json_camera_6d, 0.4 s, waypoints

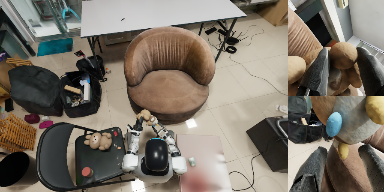R 92 230 1190, -66 -64 39, 69 -72 -3, 40. L -26 157 1100, 25 -97 1, 41 10 -91, 27. Camera 1637, -1 -57 -82
{"right": {"position": [0.092, 0.230, 1.190], "rotation": [-0.296, -0.251, -0.922, 0.690, -0.723, -0.025], "gripper": 0.040}, "left": {"position": [-0.026, 0.157, 1.100], "rotation": [-0.875, -0.231, -0.425, 0.413, 0.101, -0.905], "gripper": 0.027}}

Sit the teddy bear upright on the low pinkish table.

{"right": {"position": [0.088, 0.227, 1.191], "rotation": [-0.299, -0.259, -0.919, 0.688, -0.725, -0.019], "gripper": 0.000}, "left": {"position": [-0.026, 0.157, 1.100], "rotation": [-0.875, -0.232, -0.425, 0.414, 0.099, -0.905], "gripper": 0.000}}
